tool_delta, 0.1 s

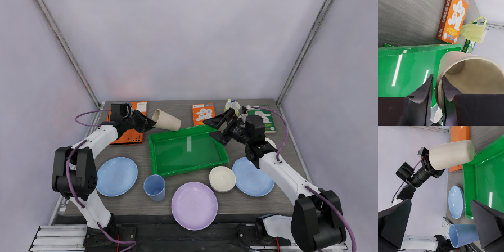R 76 619 482, -70 20 69, 31 95 4, 87. L -182 723 587, 55 54 63, 48 -83 29, 7. Camera 882, -1 78 62, 100 2 0

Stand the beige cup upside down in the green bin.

R507491512512500510500 L460545483464492498493
